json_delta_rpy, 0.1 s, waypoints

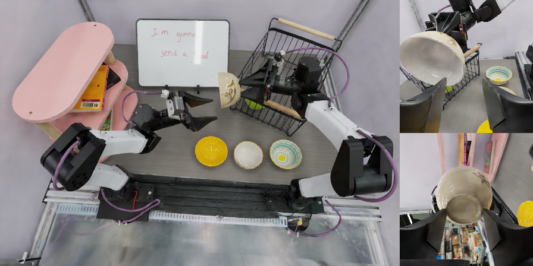R 301 -87 290, 28 95 -12, 6 -14 -99, 60. L 222 15 268, 21 -94 29, -95 -26 -18, 53. Camera -187 28 887, 46 2 -89, 6 -100 0

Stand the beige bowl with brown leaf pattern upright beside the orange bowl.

{"right": {"position": {"x": 0.3, "y": 0.1, "z": 1.0}, "rotation": {"roll": -0.3, "pitch": 0.0, "yaw": -0.3}, "grip": 0.22}, "left": {"position": {"x": 8.8, "y": -22.6, "z": 5.3}, "rotation": {"roll": 0.6, "pitch": 0.1, "yaw": 0.2}, "grip": 0.63}}
